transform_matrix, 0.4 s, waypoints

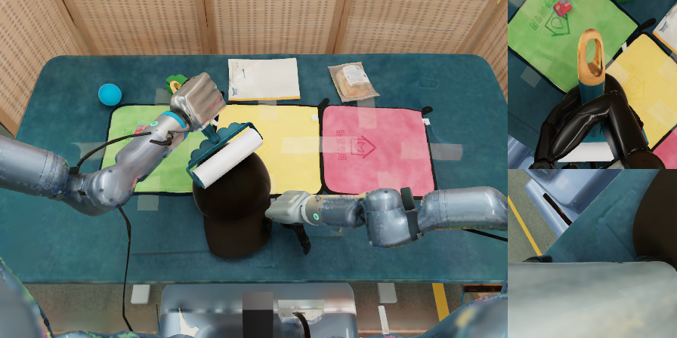R 275 -72 36, -55 -1 -83, 57 72 -39, 95, tips -18 78 133, -24 157 136, -35 86 99, -47 84 79, -64 80 72. L 482 133 235, 24 16 -96, 65 -76 4, 25, tips 26 96 108, 50 122 128, 46 83 83, 57 81 65, 70 83 52. Camera -5 4 844, 50 1 -87, 1 -100 0
right matrix: -0.608 0.571 -0.552 0.275 0.691 0.723 -0.014 -0.072 0.391 -0.390 -0.834 0.036; gripper: 0.095; thumb: -0.018 0.078 0.133; index: -0.024 0.157 0.136; middle: -0.035 0.086 0.099; ring: -0.047 0.084 0.079; little: -0.064 0.080 0.072
left matrix: 0.723 0.647 0.243 0.482 0.628 -0.762 0.159 0.133 0.288 0.037 -0.957 0.235; gripper: 0.025; thumb: 0.026 0.096 0.108; index: 0.050 0.122 0.128; middle: 0.046 0.083 0.083; ring: 0.057 0.081 0.065; little: 0.070 0.083 0.052

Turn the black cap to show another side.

right matrix: -0.754 0.476 -0.453 0.264 0.588 0.796 -0.142 -0.012 0.293 -0.374 -0.880 0.038; index: -0.024 0.158 0.136
left matrix: 0.723 0.647 0.241 0.482 0.629 -0.761 0.158 0.133 0.286 0.037 -0.957 0.234; gripper: 0.019; thumb: 0.027 0.095 0.109; index: 0.050 0.123 0.128
